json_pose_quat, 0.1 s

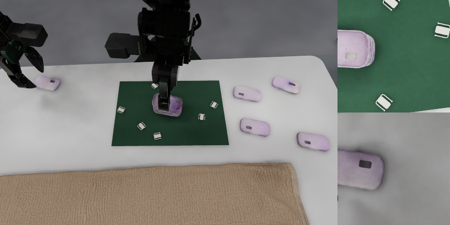R 293 -441 30, -1 1 -100, 99 -13 -1, 59. L 409 -15 62, 0 1 -100, -98 22 0, 60. Camera 715 -23 559, -47 1 -88, 4 100 -1
{"right": {"position": [0.293, -0.441, 0.030], "rotation": [0.005, -0.751, -0.660, 0.001], "gripper": 0.059}, "left": {"position": [0.409, -0.015, 0.062], "rotation": [0.003, -0.626, 0.780, 0.002], "gripper": 0.060}}

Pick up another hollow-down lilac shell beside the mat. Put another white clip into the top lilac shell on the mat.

{"right": {"position": [0.293, -0.440, 0.029], "rotation": [0.005, -0.751, -0.661, 0.001], "gripper": 0.060}, "left": {"position": [0.402, -0.019, 0.075], "rotation": [-0.004, -0.676, 0.737, -0.009], "gripper": 0.029}}
